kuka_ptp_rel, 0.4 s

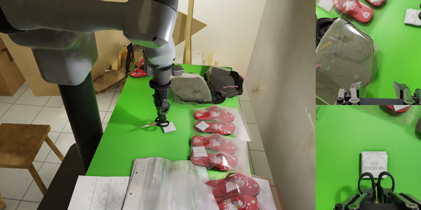R joints 31 75 -100 105 155 -19 49, 327 -14 60, 0 0 -100, 48 -88 0, 15. L joints -81 -44 147 -136 -99 22 -17, 299 229 191, 25 -15 -96, -75 -66 -9, 56. Camera 417 -737 748, -11 76 -64, 99 14 0

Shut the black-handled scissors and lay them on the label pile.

R: PTP_REL {A1 -1.23, A2 -0.55, A3 1.49, A4 -0.27, A5 -0.47, A6 -0.43, A7 1.84}
R: GRIP(0.0)
L: PTP_REL {A1 -0.05, A2 -0.08, A3 0.07, A4 0.00, A5 -0.02, A6 -0.10, A7 0.04}
L: GRIP(57.4)
